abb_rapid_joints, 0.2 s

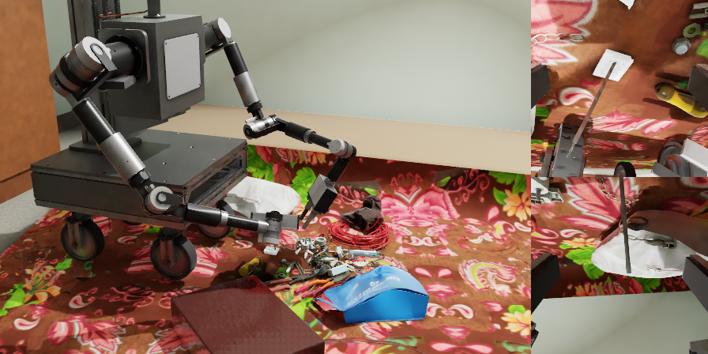R joints 129 -90 -143 -43 97 67 84, 365 87 136, -27 83 -49, -96 -29 4, 65. L joints -117 -97 120 -59 -33 104 -56, 439 180 122, -47 -22 -86, 42 -91 1, 67. Camera 944 -1618 967, -32 88 -34, 94 34 0
T_ROB_R: MoveAbsJ [129.4,-89.6,-142.9,-42.9,96.9,67.4,84.4], vmax, fine, tool0;
T_ROB_R: g_MoveTo 64.9;
T_ROB_L: MoveAbsJ [-117.3,-97.2,119.5,-58.9,-32.8,103.9,-56.2], vmax, fine, tool0;
T_ROB_L: g_MoveTo 67.4;

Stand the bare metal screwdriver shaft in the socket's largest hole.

T_ROB_R: MoveAbsJ [129.5,-88.6,-142.8,-44.5,96.6,67.8,85.4], vmax, fine, tool0;
T_ROB_R: g_MoveTo 65.4;
T_ROB_L: g_MoveTo 67.1;
